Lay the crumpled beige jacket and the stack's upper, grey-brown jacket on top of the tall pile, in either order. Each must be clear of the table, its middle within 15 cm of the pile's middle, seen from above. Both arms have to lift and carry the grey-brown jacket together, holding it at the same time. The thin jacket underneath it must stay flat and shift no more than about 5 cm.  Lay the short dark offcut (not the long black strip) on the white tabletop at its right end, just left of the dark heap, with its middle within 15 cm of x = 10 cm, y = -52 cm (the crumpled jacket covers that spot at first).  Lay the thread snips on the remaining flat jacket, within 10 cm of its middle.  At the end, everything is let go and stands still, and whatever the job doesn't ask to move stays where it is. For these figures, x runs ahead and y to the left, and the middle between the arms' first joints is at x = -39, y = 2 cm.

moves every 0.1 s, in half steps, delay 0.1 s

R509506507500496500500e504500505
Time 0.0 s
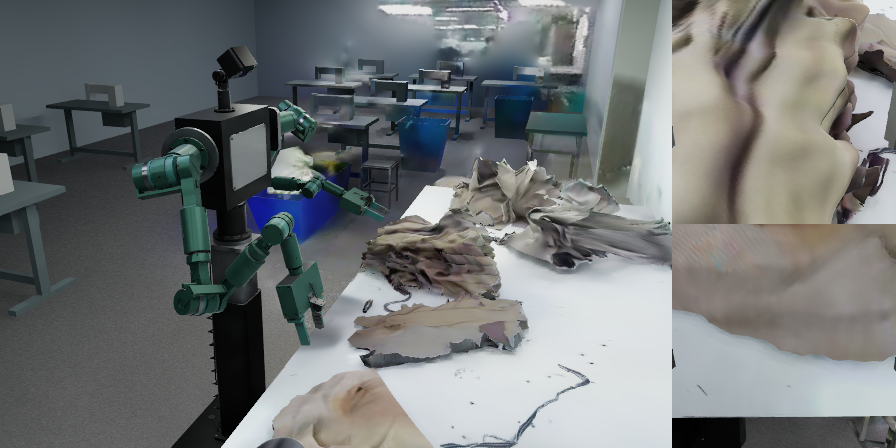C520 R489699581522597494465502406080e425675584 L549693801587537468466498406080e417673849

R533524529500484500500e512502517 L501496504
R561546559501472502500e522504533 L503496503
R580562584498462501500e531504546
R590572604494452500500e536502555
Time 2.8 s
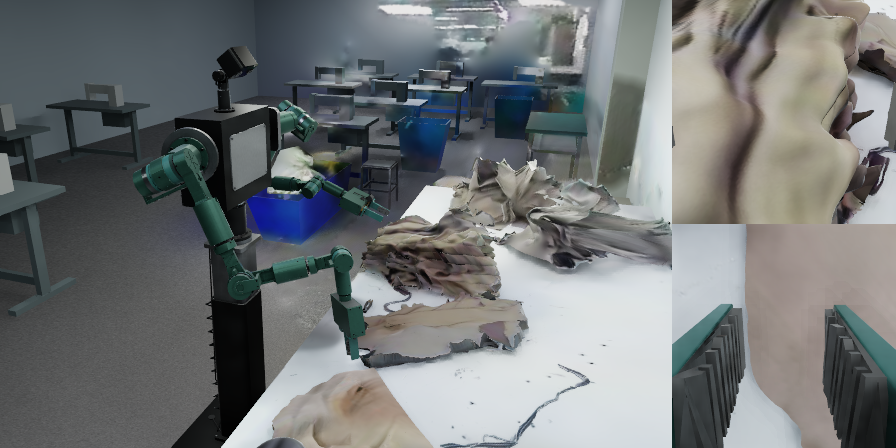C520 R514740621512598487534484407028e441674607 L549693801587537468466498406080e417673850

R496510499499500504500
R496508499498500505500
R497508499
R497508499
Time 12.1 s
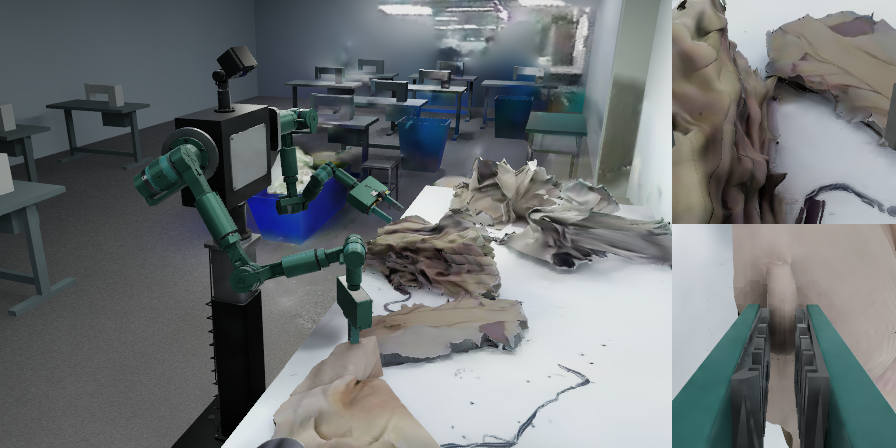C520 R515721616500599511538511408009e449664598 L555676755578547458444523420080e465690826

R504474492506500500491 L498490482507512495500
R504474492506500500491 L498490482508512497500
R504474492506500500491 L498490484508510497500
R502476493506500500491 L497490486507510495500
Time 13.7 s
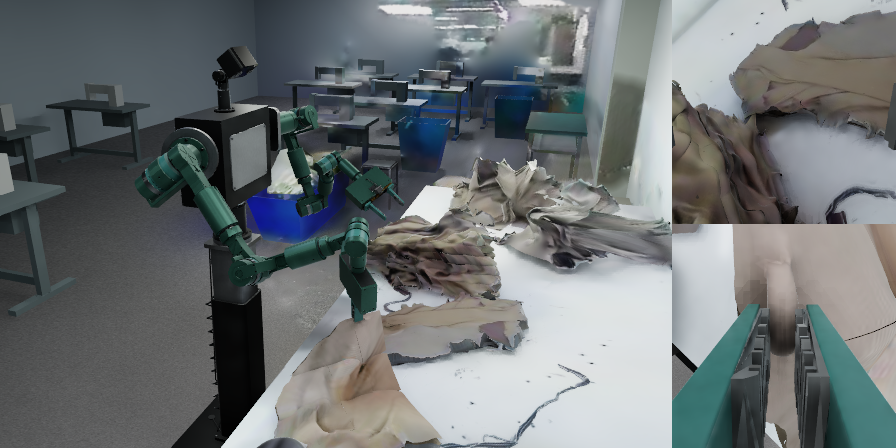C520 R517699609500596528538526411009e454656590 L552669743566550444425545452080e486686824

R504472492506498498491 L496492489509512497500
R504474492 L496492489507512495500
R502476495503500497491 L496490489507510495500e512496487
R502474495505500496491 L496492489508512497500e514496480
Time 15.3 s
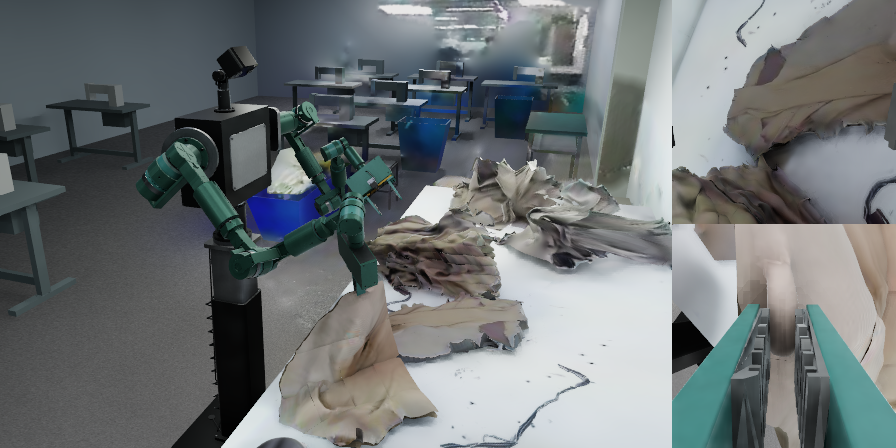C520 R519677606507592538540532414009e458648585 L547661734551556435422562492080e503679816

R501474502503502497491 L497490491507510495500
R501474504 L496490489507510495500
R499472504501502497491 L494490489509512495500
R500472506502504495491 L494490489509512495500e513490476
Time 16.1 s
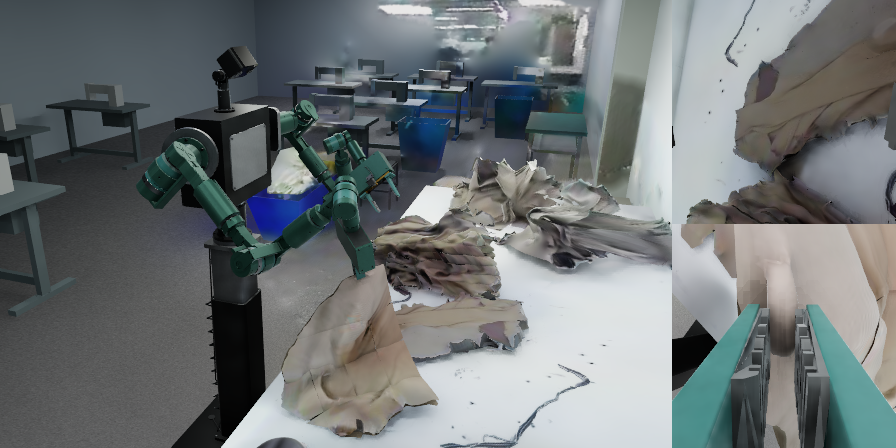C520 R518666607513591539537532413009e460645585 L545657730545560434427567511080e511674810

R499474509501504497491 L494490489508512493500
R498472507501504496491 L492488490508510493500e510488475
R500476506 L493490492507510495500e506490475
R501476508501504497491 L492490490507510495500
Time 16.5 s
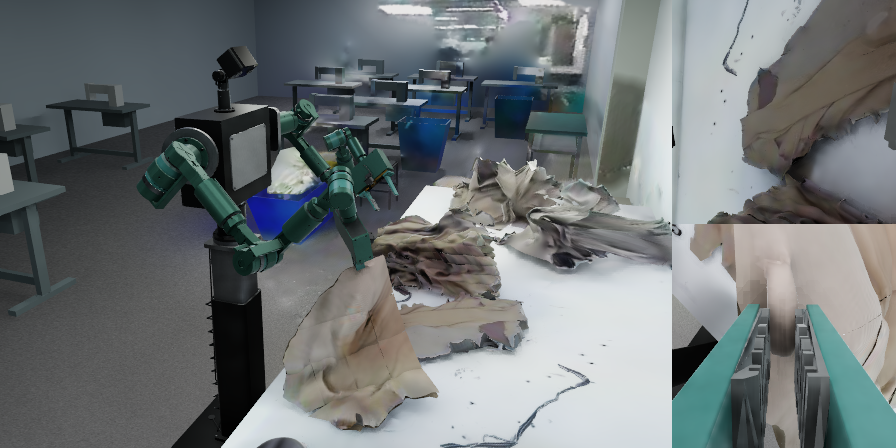C520 R518661609516590539536532412009e461644586 L543655727542563434431569522080e514670806

R499474509501504496491 L492488490508510493500
R499474509501504496491e501490491 L490488491508512493500
R501472510501504497491e500488489 L490488491508512493500
R500476506501504497491 L492488490506510494500
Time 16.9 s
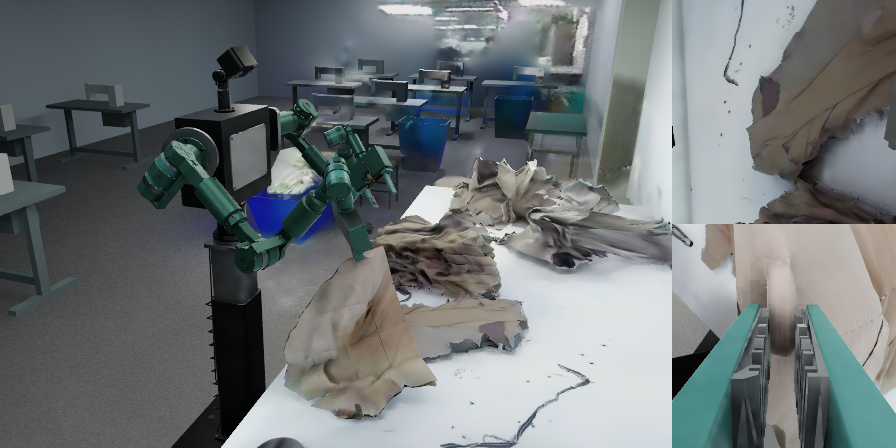C520 R518655612518590540534532412009e462642587 L542653726540564435437571532080e517667802

R501476508 L493488492506510494500e504488475
R500476513501504496491 L491488493508510493500e503488471
R500474513501506496491 L490488489508510493500
R501476515501504497491 L490488489508510493500
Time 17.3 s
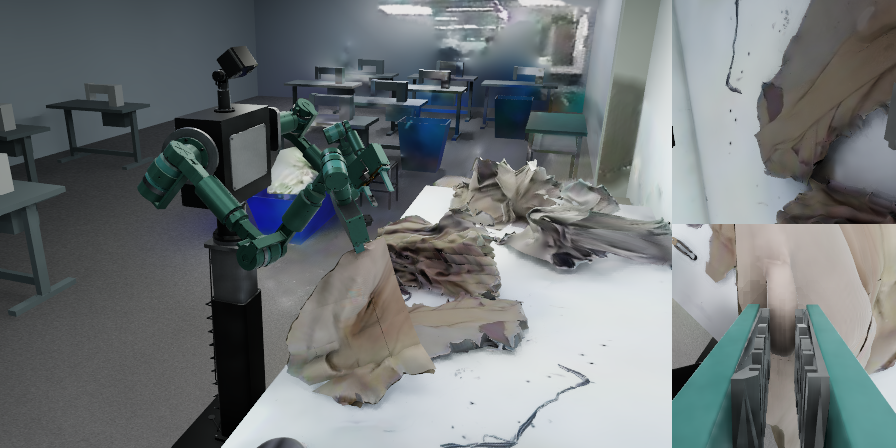C520 R518650613523589539531532410009e464640587 L540650724538566435444572540080e519664798

R502478512501504497491e502488493 L491488493506510494500
R503478514501504497491e501488491 L491488493506510494500
R501478515501504496491 L490488491508510493500
R502478516501506496491 L488486491507510491500
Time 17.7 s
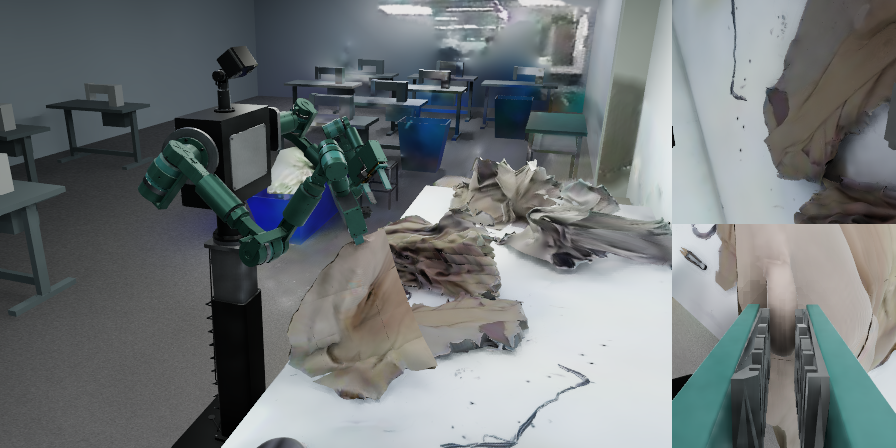C520 R518645616526588539529532410009e465638588 L538648722537568436451572548080e521660795

R504478518 L488486491506510492500e500486475
R504478518499504498491 L491488493506510494500e497488473
R504480518499506498491 L489488493506510494500
R503482520501506497491e503488497 L488486491507510491500
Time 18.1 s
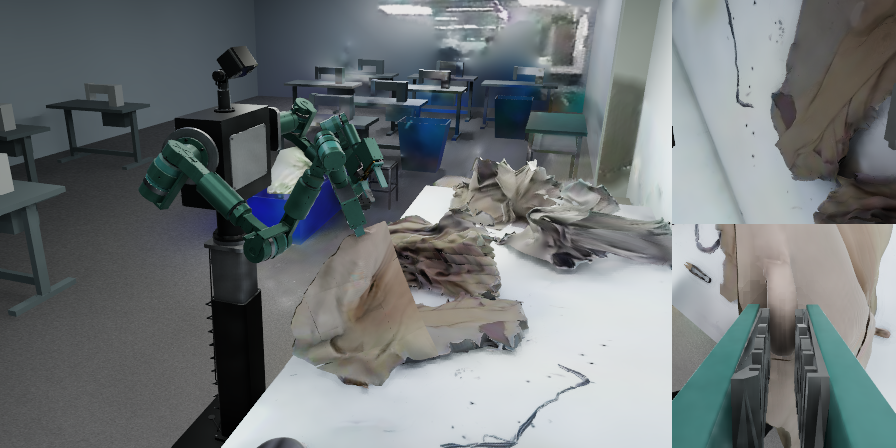C520 R518641620528588538526531408009e467636590 L535645721536569437459572556080e522657790

R504482522501506497491e502488495 L488486491507510491500
R505482520499504498491 L488486491507510491500
R505482520499504498491 L489486493506508492500
R505484520501506497491 L489488493506508494500e496486476
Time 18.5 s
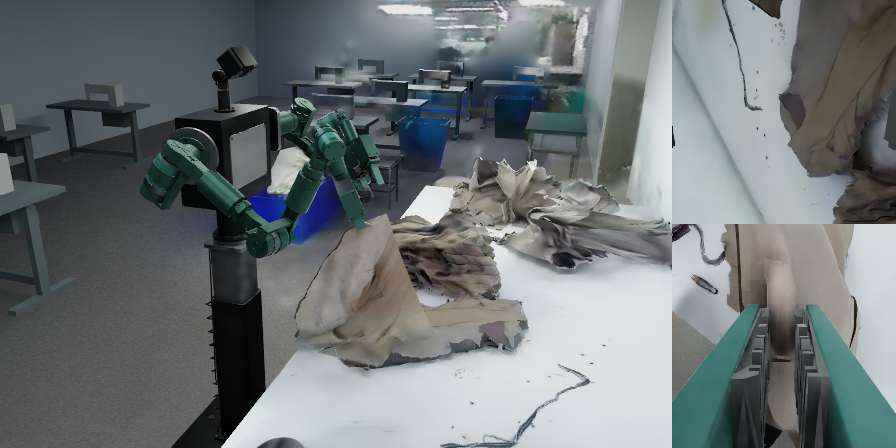C520 R519637625531588537522531408009e468634591 L533643719536570438468572562080e524653787

R505486521501506497491 L489488493508510493500e495486474
R504486524499506498491e506488504 L488486491507512491500
R505486526e505486502 L488486491507510491500
R505488521499504498491 L489488493506508494500
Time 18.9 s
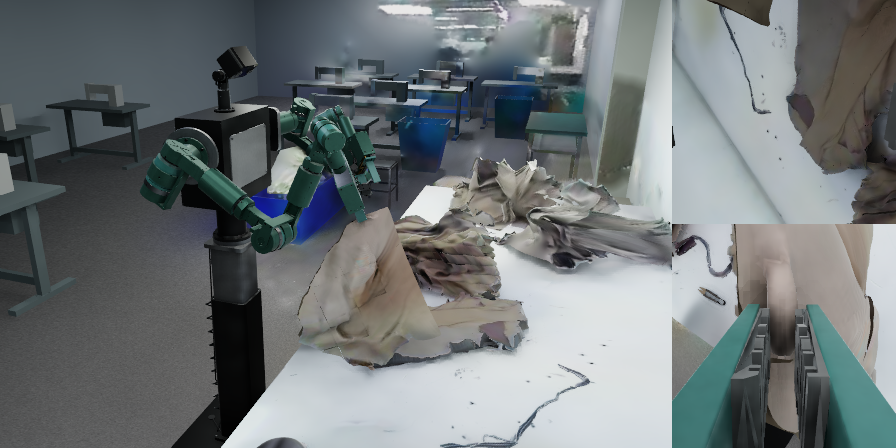C520 R520635630533587536519531407009e470632594 L531640717536571440477569568080e524649782

R505488521501506497491 L489486493506510492500
R506490523500506500491 L488486491507510491500
R507490525500506500491 L488486491507510491500
R507488527501506497491 L488486491507510491500
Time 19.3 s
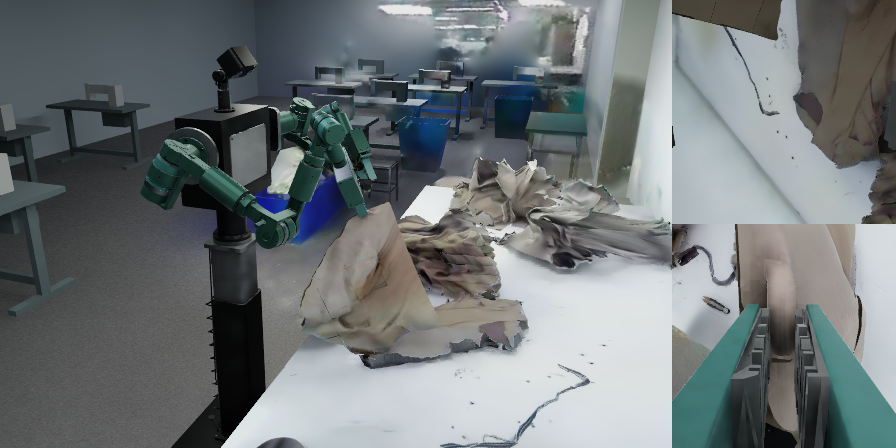C520 R521633634535587534515531406009e471630596 L528637716536572441487567573080e525644779

R506490523e504490505 L489488493506510494500
R506490523500504500491e505488502 L489488493506510494500
R507490525500506500491 L489486493507510491500
R507490527499506498491 L488486491507510491500
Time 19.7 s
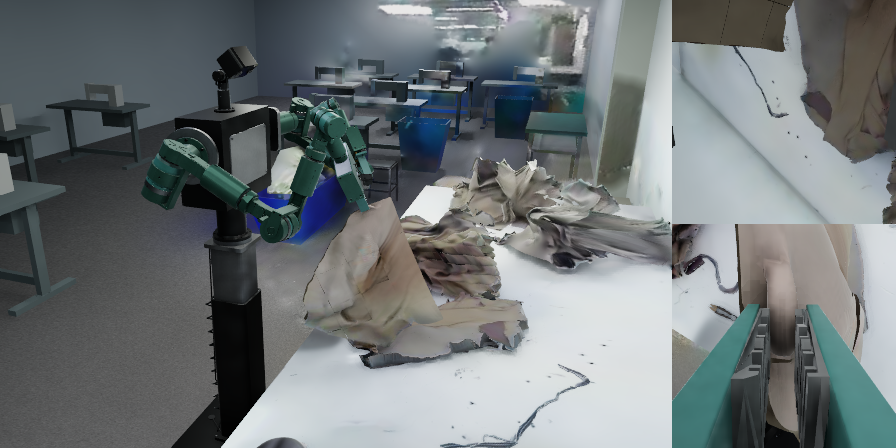C520 R523631640537587532510531405009e473628600 L526634714536573442497563578080e526639776

R507492527499506498491 L488486491507510491500
R506492523 L489488493506510492500
R506492523500504500491 L491488493506508494500
R507492525500506500491 L491486493508508493500
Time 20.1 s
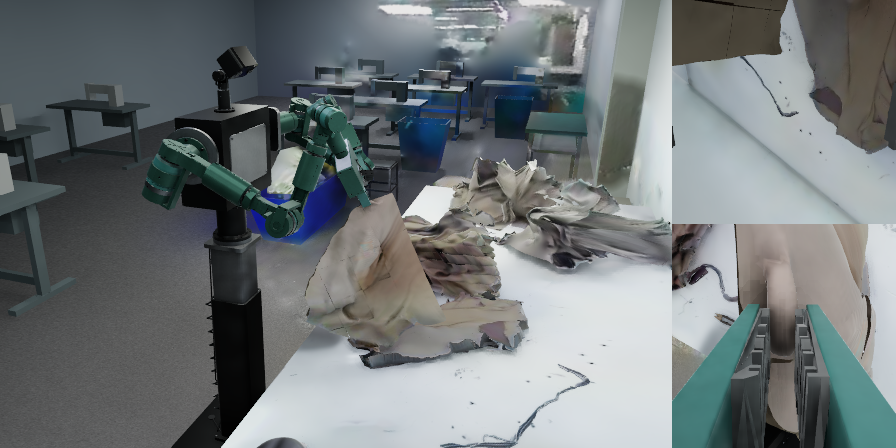C520 R524629645539587531508531405009e474627604 L524632713536574443505559580080e526635773

R507490525499506498491 L489486493507510491500e511468496
R507490525499506498491 L487486494507512491500e515468499
R506492523500506500491 L489488493506510492500
R507492525502506499491 L490488491506508492500
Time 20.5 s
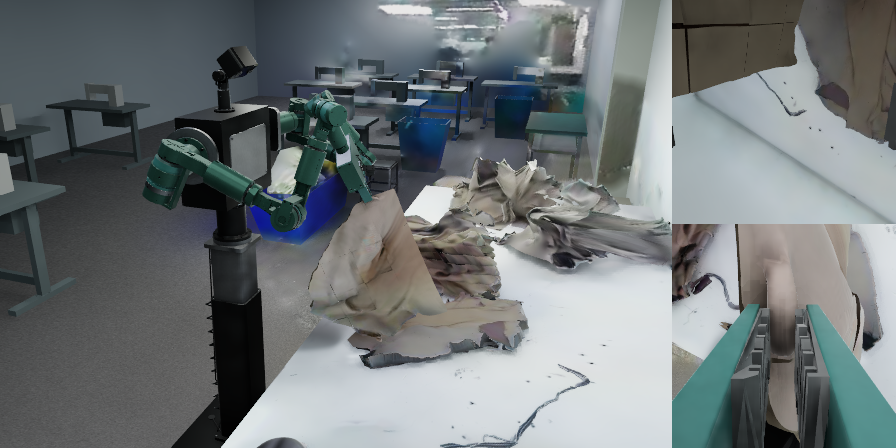C520 R525628650540587529503530405009e476625608 L521629711537575445515554583080e527629771

R507492527501506497491e504488511 L488486491507510491500
R505492526499506498491e504486511 L488486491507510491500
R507490525500506500491 L488488491507510491500e509466497
R506490523 L491488493506508494500e511464500
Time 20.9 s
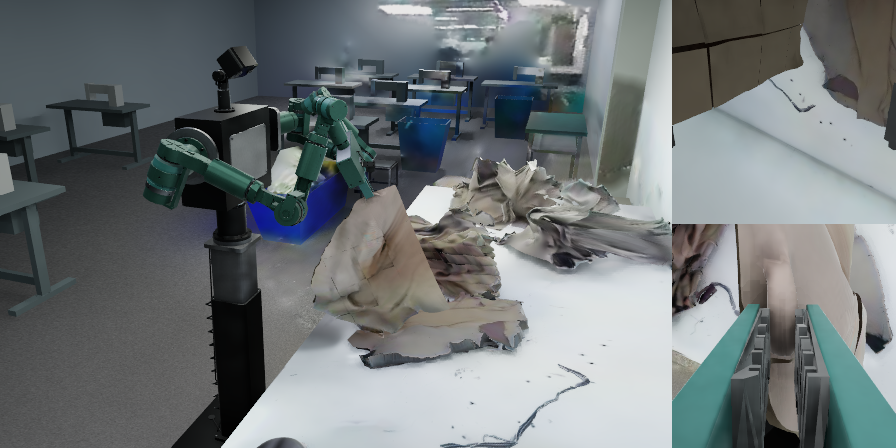C520 R527626656542586527499531405009e477623612 L518626709537576446527547584080e528623769

R506492523499504498491 L493488492506508494500
R507492525499506498491 L490488489507508491500
R507490527500506500491 L488488489509508488500
R507490527500506500491 L488488489507510489500
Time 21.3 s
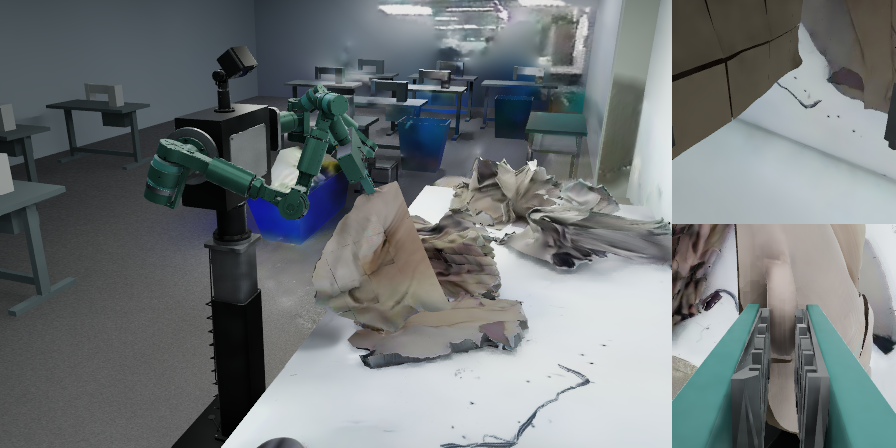C520 R528624661543586525495530405009e477621616 L517624707539576448533541585080e528617768

R506492523499506498491 L490490489506508492500e506466498
R506492523 L492492488507506491500e506462498
R505492526502504499491 L491492486509506490500
R505492526502506499491 L490492482509506488500
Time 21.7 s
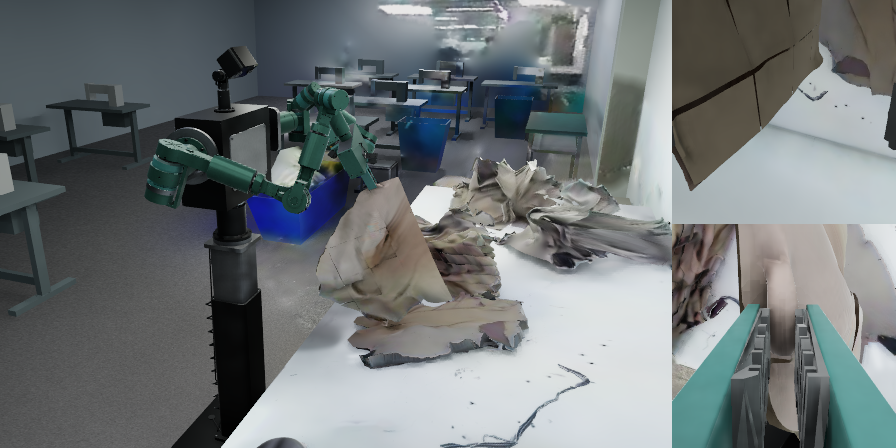C520 R529623666545586524492530405009e478618621 L515622705542576450540533585080e528611766

R507490527500506500491 L490492482509506488500
R507490525500506500491 L492494484507506489500e499466496
R505492521499506498491 L493498481505502490500e499466496
R504494518 L497502480505498490500
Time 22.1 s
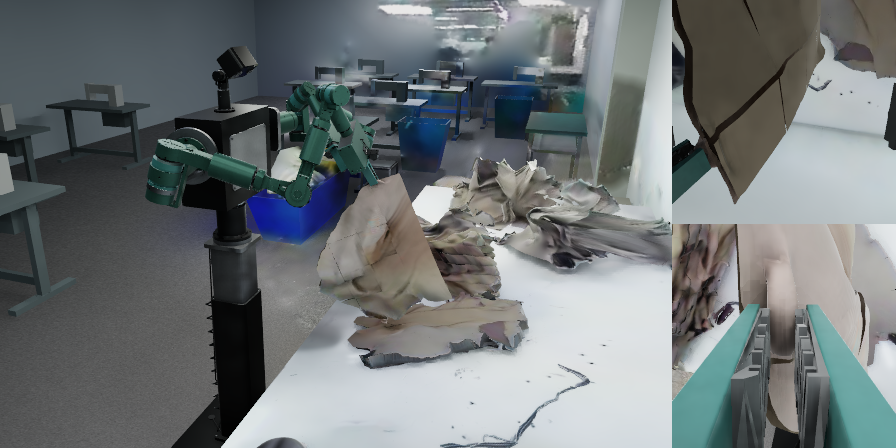C520 R530621671546586521487530406009e478616625 L513621701546575453546525585080e526605763

R503494516500502500491 L498504477505498490500
R505494513500504500491 L496504478505498490500
R505494513 L498504482503498490500e494474494
R503494514 L497504484504500492500e497470499
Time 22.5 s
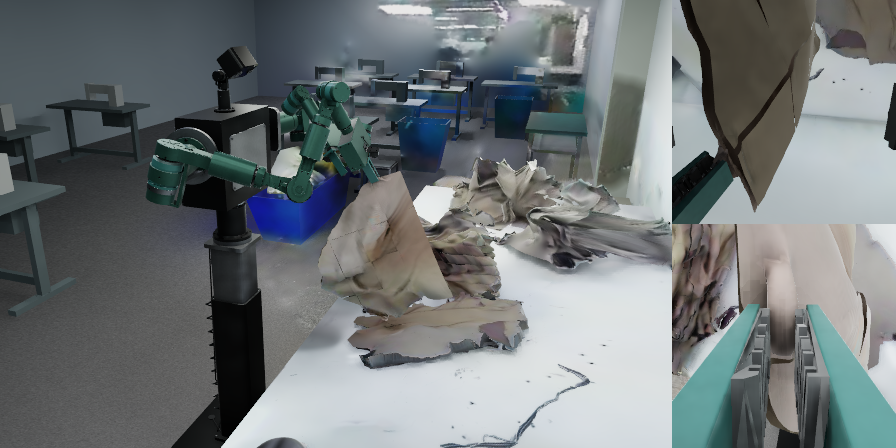C520 R531620674547586520485530406009e478615628 L512622696553573456546519587080e523601761

R502496512502502499491 L500502487504500492500
R503498508 L500502487502498495500
R501498504 L498504488501498496500
R501498504500502500491 L499504490501498496500e496478499
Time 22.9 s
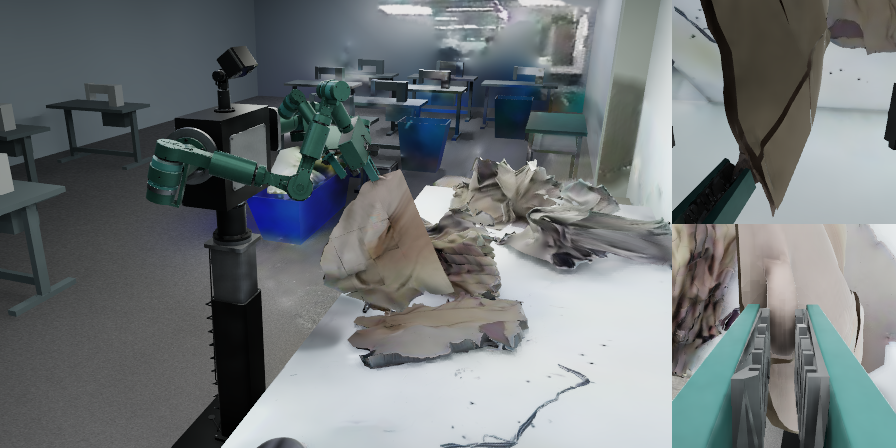C520 R531620676547586520484531406009e478614630 L512624693557571459546514588080e522597760

R501498504 L499504492e498474501
R501498504 L499502492501498497500
L502502493501498496500
R503498501 L500502494501498496500
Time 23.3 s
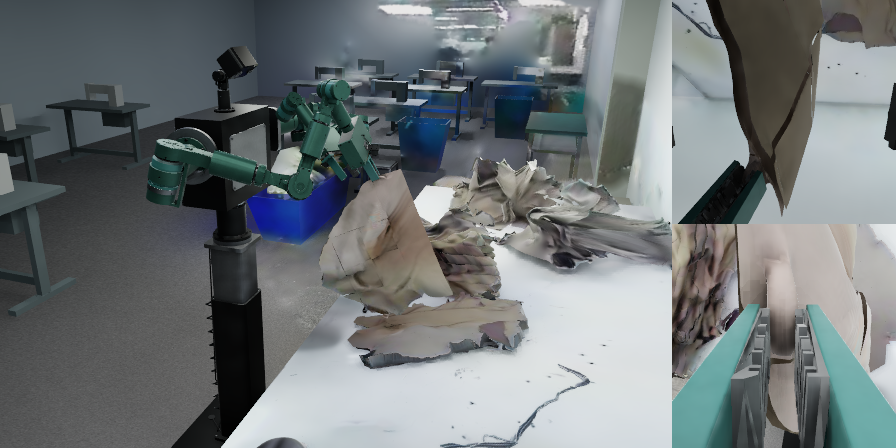C520 R532620677547586520484530406009e478613630 L512624692558571460545513588080e521594759

R501498502 L500504494e496478499
R501498502e501492491 L500502494501498497500e499474503
R501498502e501490491 L502500495
R501498502499502498491 L499502496
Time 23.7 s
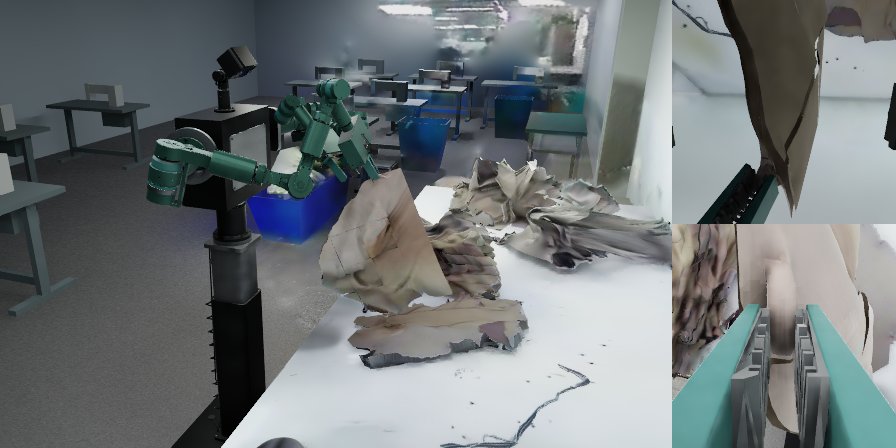C520 R531620678547586520484531406009e478613630 L513624691561569461544512589080e520591759

L499502496
R501500504 L501502496501500497500e496480501
L501502496e496476501
L501500496501498497500
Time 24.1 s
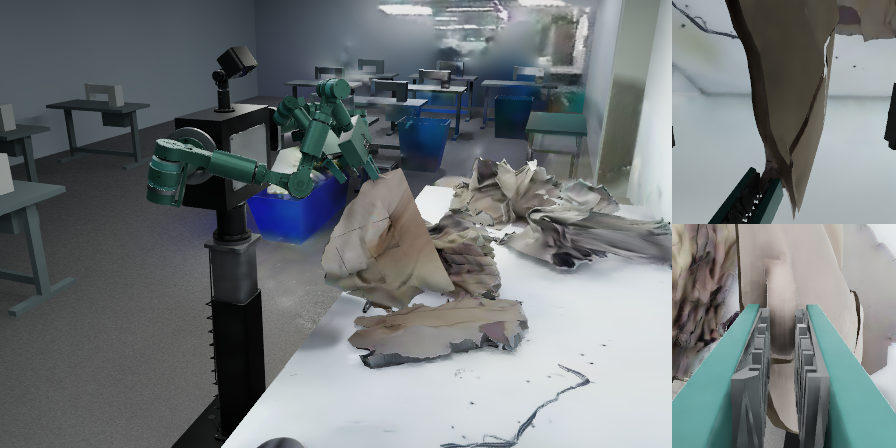C520 R532620678548586519483530406009e478613630 L512625690561569461545510589080e519590759

R501498502 L501500496
L499502496
R501498502 L499502496499498498500
L499502496e494480500
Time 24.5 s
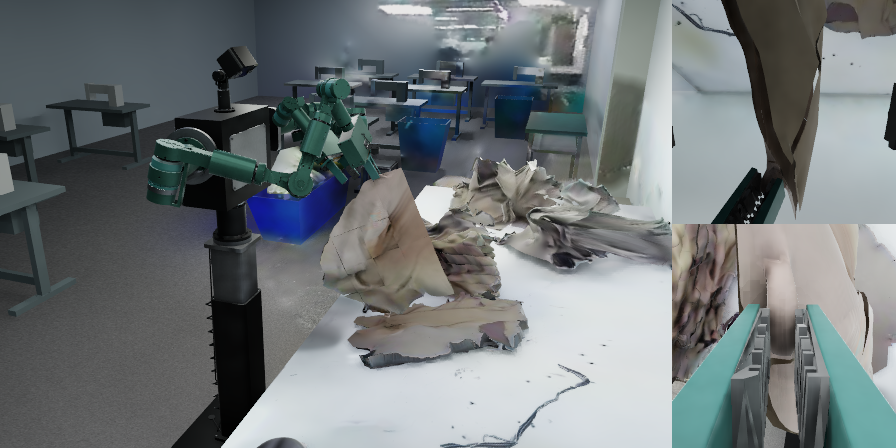C520 R532619678548586519483530406009e478612630 L512625689563568463543510590080e518588758

R501500502e501492491 L499502496e497476503
Re501492491
hold
hold
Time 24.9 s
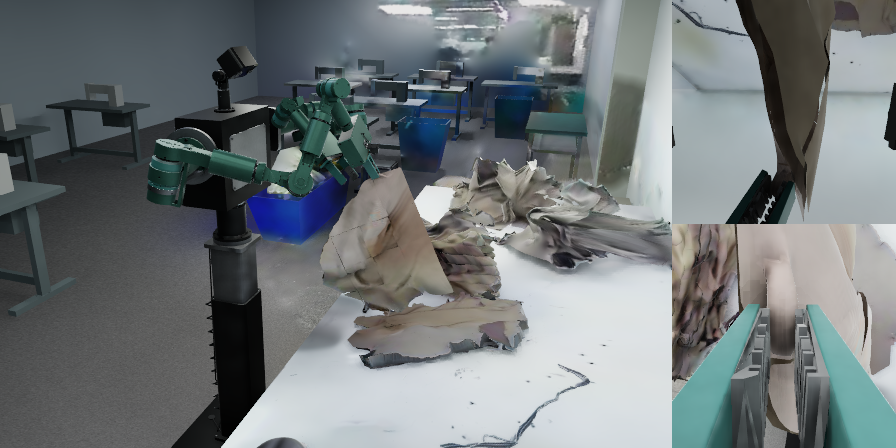C520 R532619679548586519483531406009e478612629 L512625688563568463543510590080e517586758

hold
hold
hold
hold
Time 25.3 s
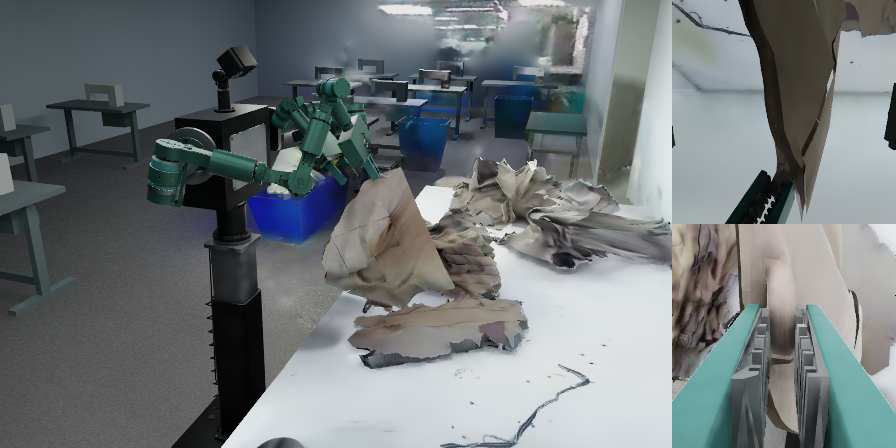C520 R532619679548586519484530406009e478612629 L512625688563568463543510590080e517586758

hold
hold
hold
hold
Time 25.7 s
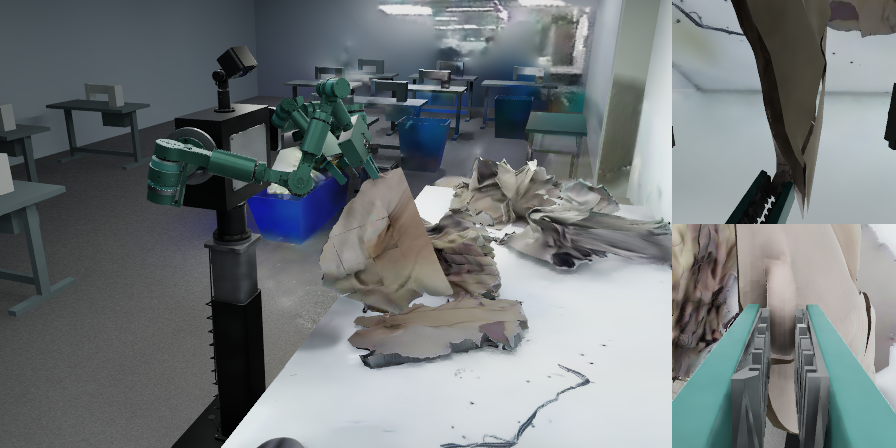C520 R532619679548586519483530406009e478612629 L512625688563568463543510590080e517586758

hold
hold
hold
hold
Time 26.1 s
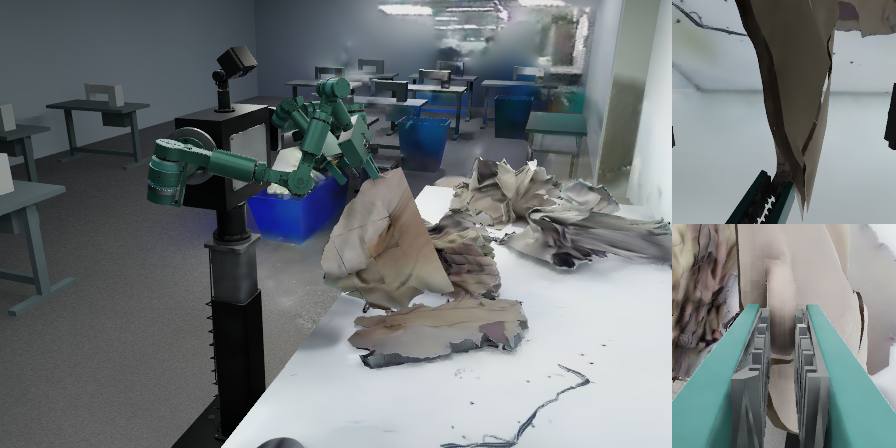C520 R532619679548586519484530406009e478612629 L512625688563568463543510590080e517586758

hold
hold
hold
hold
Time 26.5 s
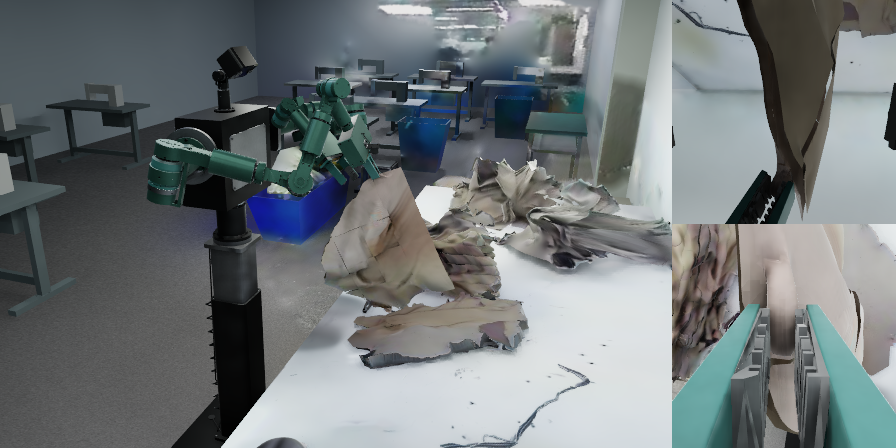C520 R532619679548586519484530406009e478612629 L512625688563568463543510590080e517586758

hold
hold
hold
hold
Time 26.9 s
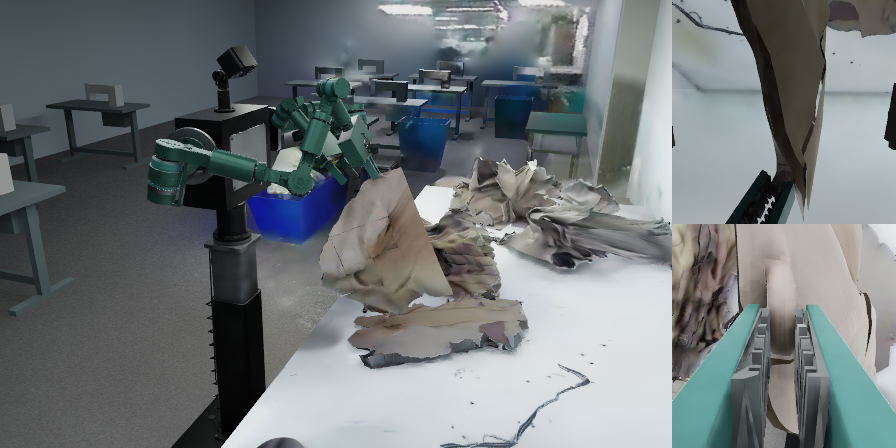C520 R532619679548586519483530406009e478612629 L512625688563568462543510590080e517586758

hold
hold
hold
hold
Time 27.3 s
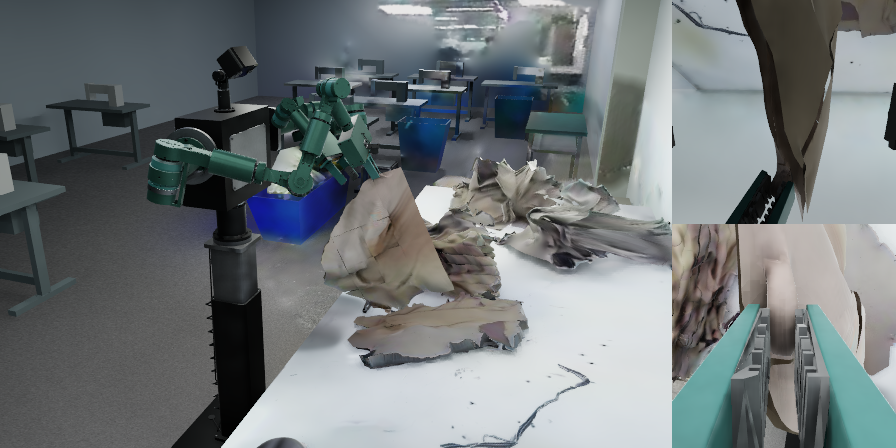C520 R532619679548586519483530406009e478612629 L512625688563568462543510590080e517586758

hold
hold
hold
hold
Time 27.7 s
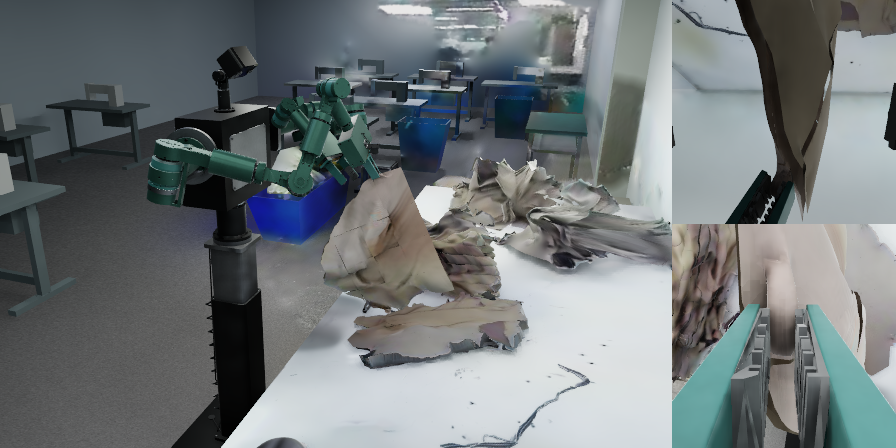C520 R532619679548586519483530406009e478612629 L512625688563568462543510590080e517586758

hold
hold
hold
hold
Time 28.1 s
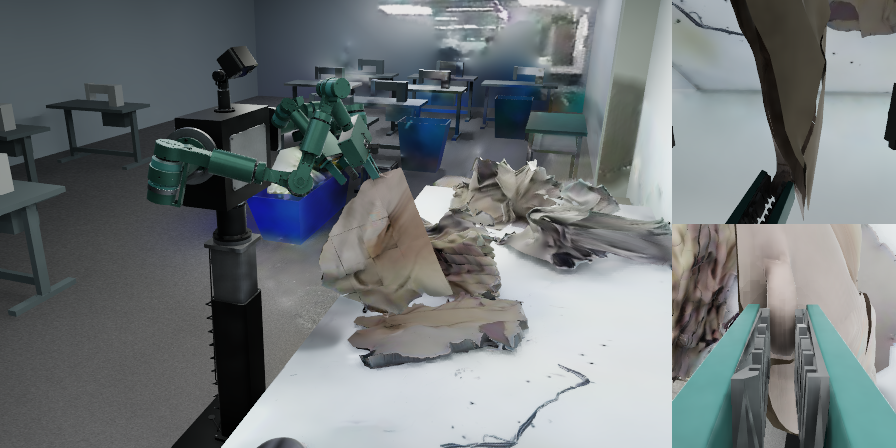C520 R532619679548586519483530406009e478612629 L512625688563568462543510590080e518586758

hold
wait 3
L509508497
L518516496
L520518497
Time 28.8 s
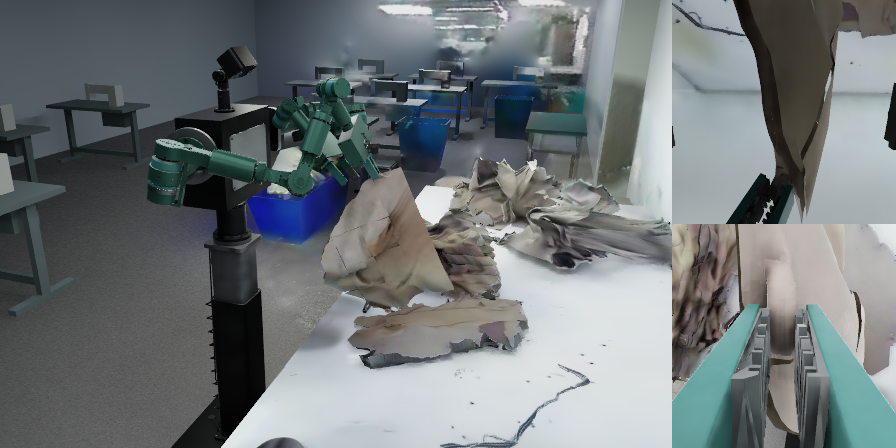C520 R532619679548586519483530406009e478612629 L514627688563568463543510590080e518586759

L514514497
L513514495
L514516493e505494507
L517516494e505492507
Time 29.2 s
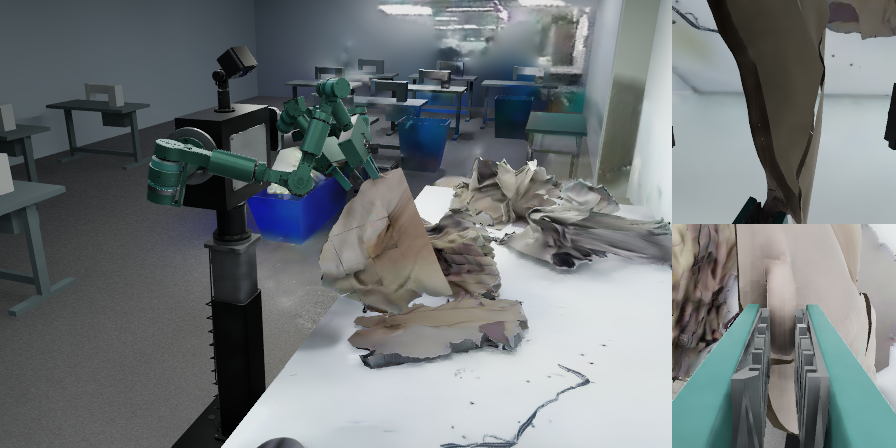C520 R532619679548586519483530406009e478612629 L517631687563568463543509590080e520588760

L515512495
L511512496
L511510496
L511510496
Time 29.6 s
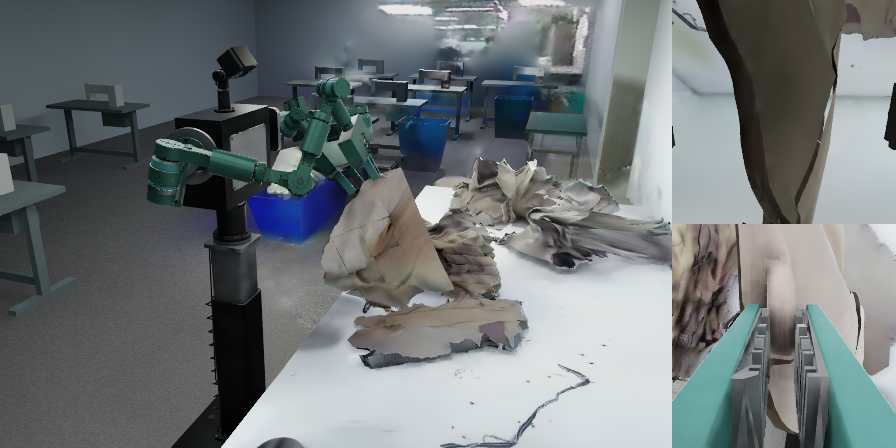C520 R532619679548586519483530406009e478612629 L520633686563568463543510590080e521588761

L509510497
L507508495
L505506496
L506506498e501490502
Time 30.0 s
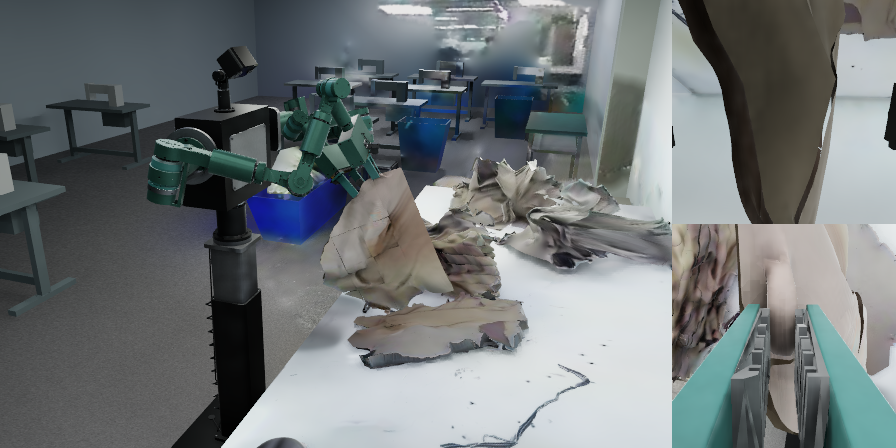C520 R532619679548586519483530406009e478612629 L521635685563568463543510590080e522589761

L508506497e501490502
L508504497
L505506496
L505506496
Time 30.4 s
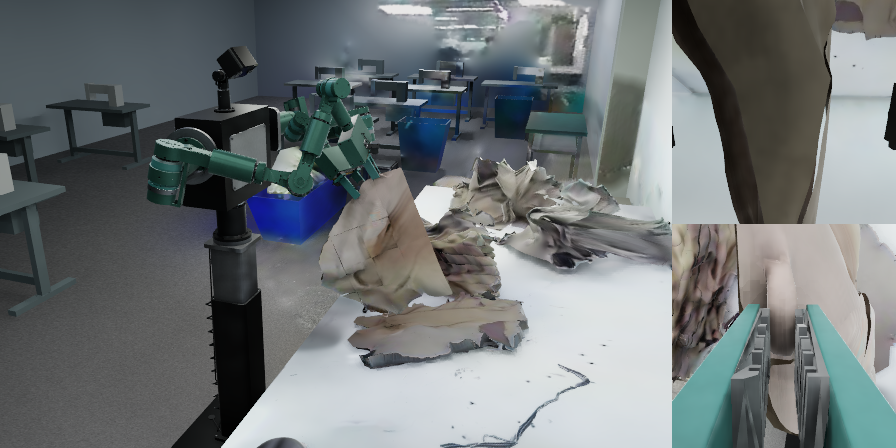C520 R532619679548586519483530406009e478612629 L522636684563568463543510590080e522589762

L505506496
L508506497
L508506497
L505506496
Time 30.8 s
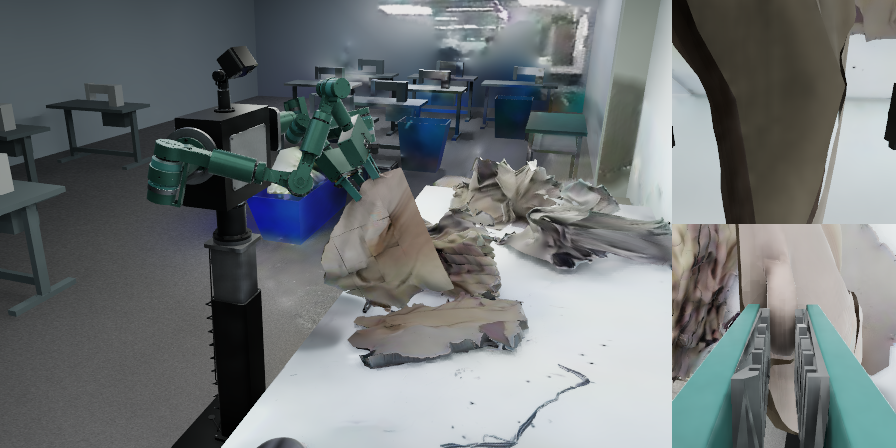C520 R532619679548586519483530406009e478612629 L524638684563568463543510590080e523589762

L505506496
L504504499
hold
Le497490499
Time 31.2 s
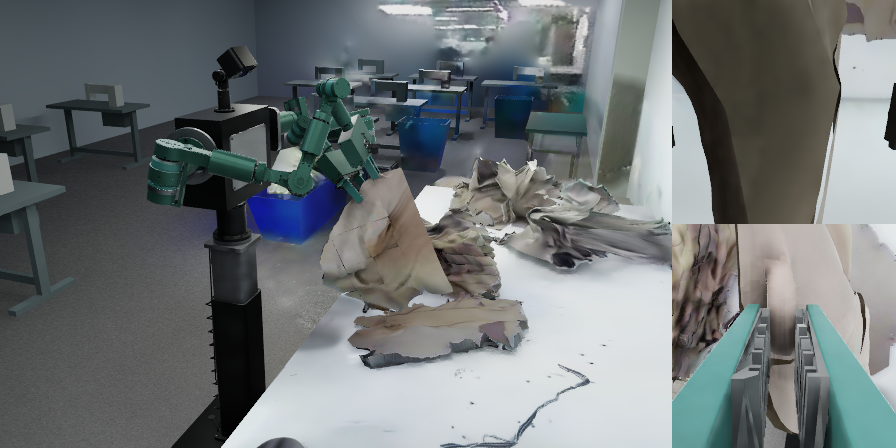C520 R532619679548586519483530406009e478612629 L524638683563568463543510590080e523590762

Le497490499
hold
L500500500501500497460
L500500500501500497460
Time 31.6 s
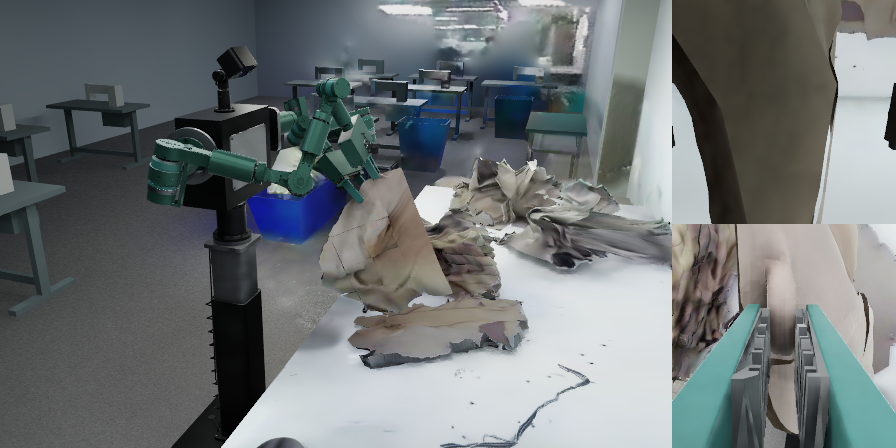C520 R532619679548586519483530406009e478612629 L525638683563568463543509590071e523589762

L500500500500500500460
L500500500500500500460
L500500500500500500460
L500500500500500500463
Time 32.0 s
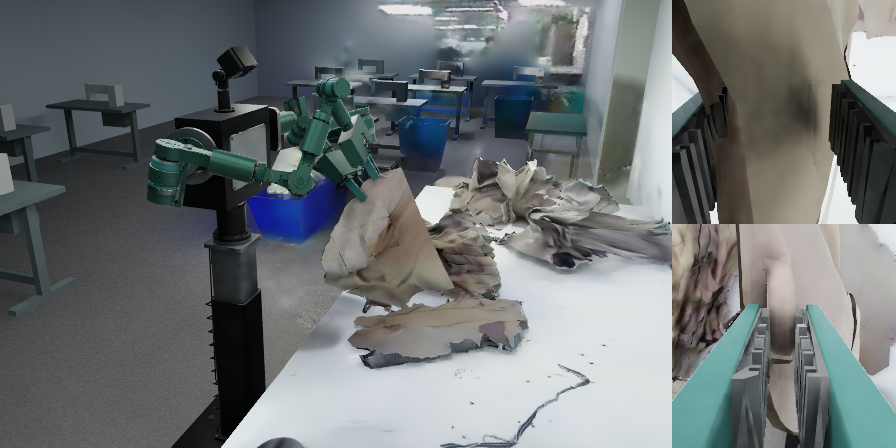C520 R532619679548586519483530406009e478612629 L525638683563568463542510590025e523589762

L500500500500500500475
L500500500500500500484
L500500500500500500484
L500500500500500500484
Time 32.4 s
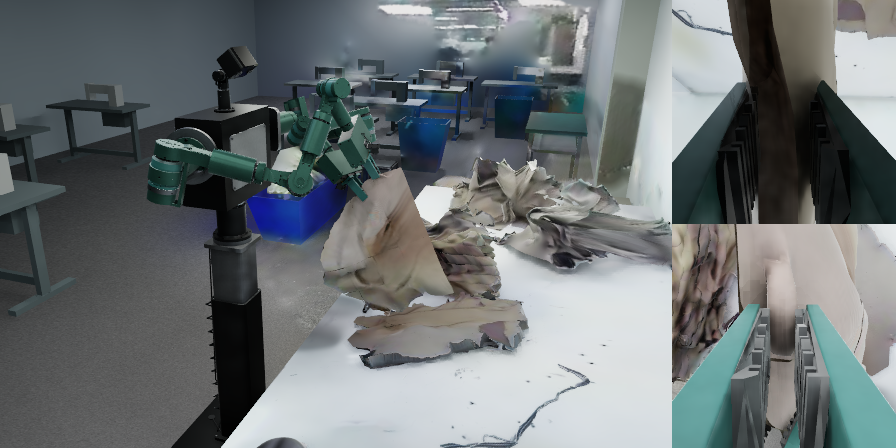C520 R532619679548586519483530406009e478612629 L525638683563568462543510590017e523589762

hold
hold
hold
hold
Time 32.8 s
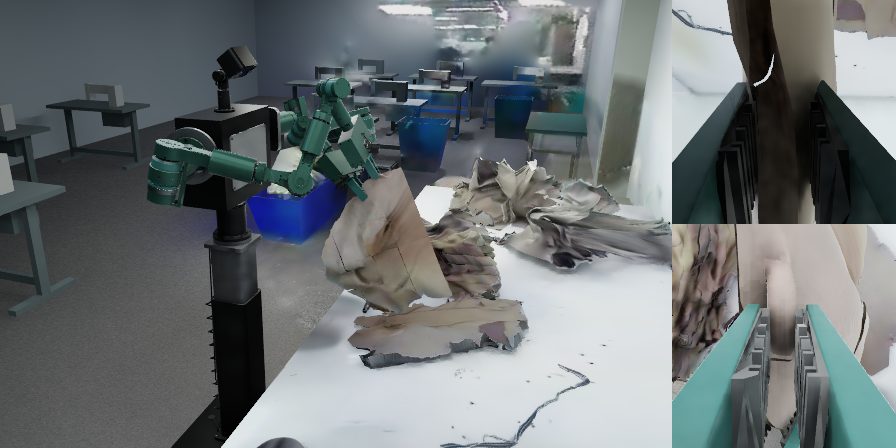C520 R532619679548586519483530406009e478612629 L525638683563568462543510590016e523589762

hold
hold
hold
hold
